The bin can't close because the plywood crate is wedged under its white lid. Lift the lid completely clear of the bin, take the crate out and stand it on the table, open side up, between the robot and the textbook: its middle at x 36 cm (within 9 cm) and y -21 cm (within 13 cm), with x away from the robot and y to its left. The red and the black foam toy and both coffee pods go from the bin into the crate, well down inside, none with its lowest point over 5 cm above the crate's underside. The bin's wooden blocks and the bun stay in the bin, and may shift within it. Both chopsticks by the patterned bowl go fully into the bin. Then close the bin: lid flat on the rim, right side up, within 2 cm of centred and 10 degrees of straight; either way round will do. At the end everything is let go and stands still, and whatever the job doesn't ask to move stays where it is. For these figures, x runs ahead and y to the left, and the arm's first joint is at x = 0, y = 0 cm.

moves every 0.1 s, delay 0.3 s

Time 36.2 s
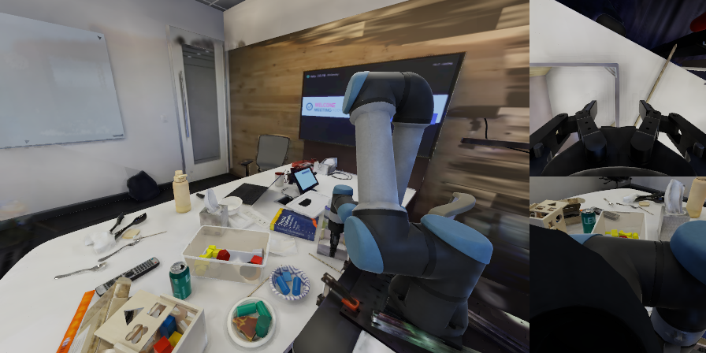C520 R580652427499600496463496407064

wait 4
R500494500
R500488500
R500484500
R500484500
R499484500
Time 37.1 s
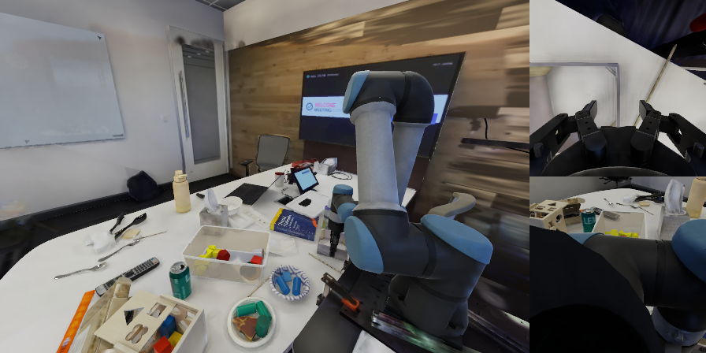C520 R580651427499600497463497407064

R499484499
R499484499
R500484498
R500490499
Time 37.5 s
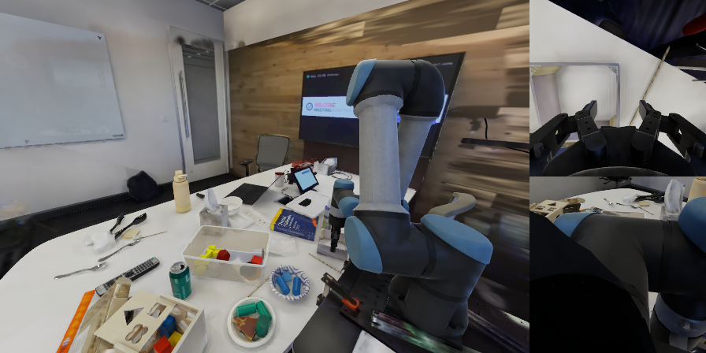C520 R580645428499600497463497407064

R500496499
hold
hold
R499501499
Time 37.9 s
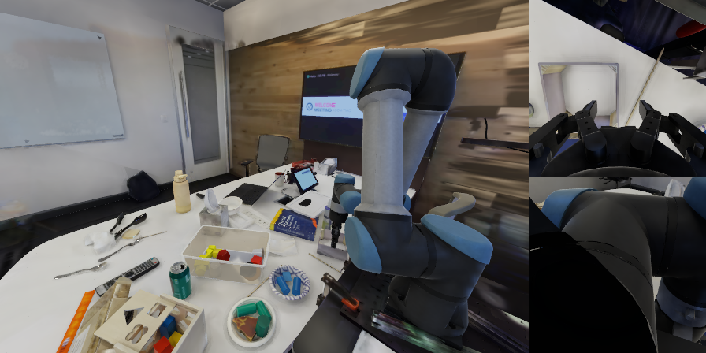C520 R580640427499600497463497407064

R497500501500502500500
R494500503500504500500
R491500506499505499500
R488500508499506499500
R484500510499508498500
R481499511499510498500
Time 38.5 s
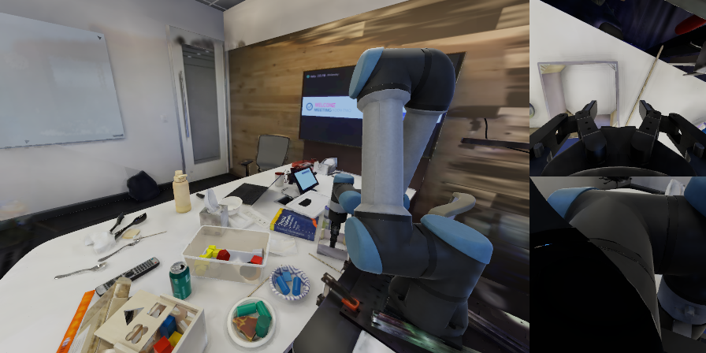C520 R579640428499600497459497409064

R477498513499512497500
R474498513499513497500
R471497513499514497500
R468497513499514496500
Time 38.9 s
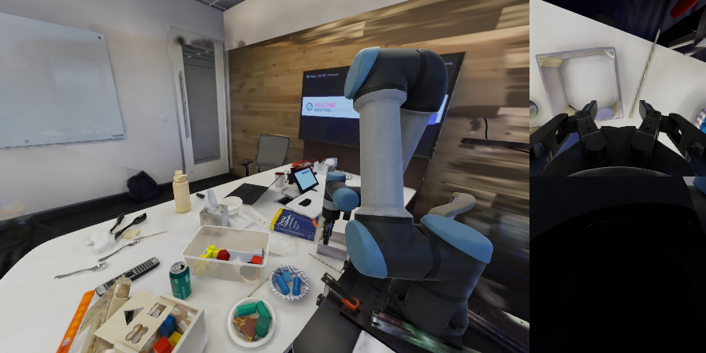C520 R573640432501600496450497413064

R464495513499515496500
R460494511500516495500
R458493510500517495500
R456492508501517495500
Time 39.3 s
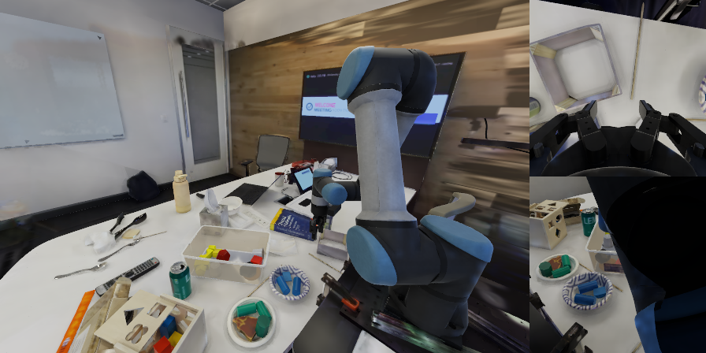C520 R563638437505600494435498424064

R453491506501518495500
R451490503502518495500
R449489501502518494500
R449488499503517494500
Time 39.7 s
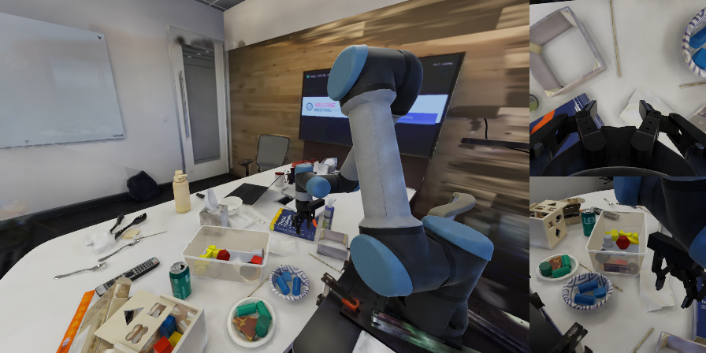C520 R545634441510599493419504442064

R448486496504517495500
R448486493504517495500
R449486490504517495500
R450486488504516495500
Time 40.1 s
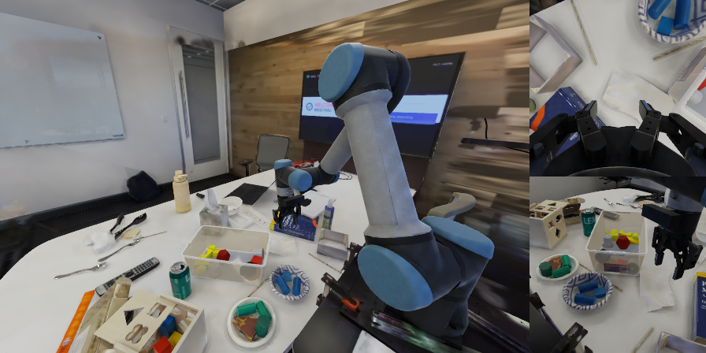C520 R529630442515599494409511460064

R452485485505515496500
R454485484505514496500
R457486483506514496500
R460487483505513497500
